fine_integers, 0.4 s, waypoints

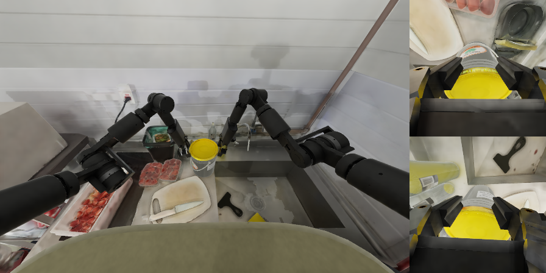R 622 -104 384, 7 21 -98, -100 8 -6, 54. L 624 73 378, 7 -31 -95, 100 8 5, 59. Base. Camera 116 0 937, 75 -3 -66, -2 -100 1
62231,-10409,38418,-20028,21576,1538,5396,62363,7251,37752,19460,20941,-2611,5872,0,0,0

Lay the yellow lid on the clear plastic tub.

62281,-10607,37357,-20028,21576,1538,5389,62345,7427,36879,19460,20940,-2611,5754,-1,1,2
